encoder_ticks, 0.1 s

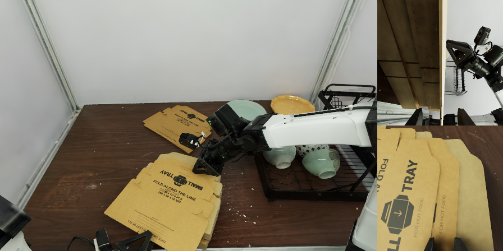R joints 50 100 66 -19 -16 -13, 254 -31 111, 17 61 -78, 93 -35 -7, 23. L joints -114 107 17 70 -77 -109, 46 93 99, 81 -58 -8, 7 -5 100, 40. Camera -191 -15 654, 76 1 -65, 0 -100 -2
2613,3190,2803,1826,1869,1900,23,756,3261,2240,2845,1172,807,40

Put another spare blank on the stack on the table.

2610,3188,2803,1832,1864,1900,23,756,3261,2240,2846,1173,807,40
